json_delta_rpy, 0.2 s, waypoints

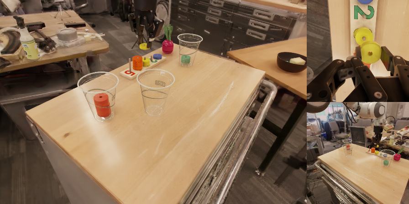R 781 -37 97, 1 0 -100, -100 -6 -1, 36. Camera 341 455 348, 49 -62 -62, -77 -64 4

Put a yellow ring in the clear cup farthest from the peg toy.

{"arm": {"position": {"x": -47.8, "y": 36.0, "z": 48.5}, "rotation": {"roll": -0.3, "pitch": 0.8, "yaw": -0.9}, "grip": 0.00}}
